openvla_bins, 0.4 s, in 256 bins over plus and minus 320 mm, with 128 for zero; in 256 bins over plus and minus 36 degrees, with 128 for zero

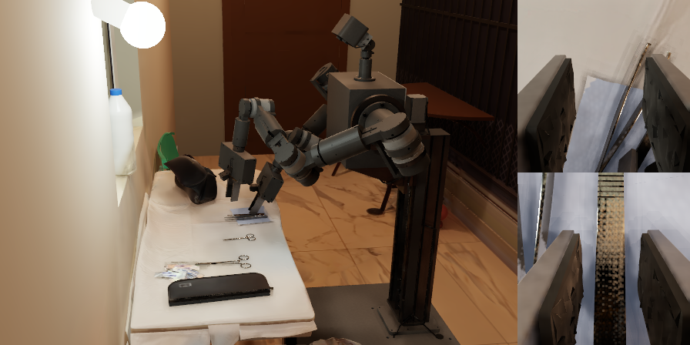R -19 130 2002, -47 84 26, -11 -35 93, 19. L -88 75 1889, -15 92 37, -52 -39 76, 24. Camera 833, 0 -94 -34

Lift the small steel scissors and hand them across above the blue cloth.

127 116 127 129 137 108 76 128 128 128 128 128 128 73
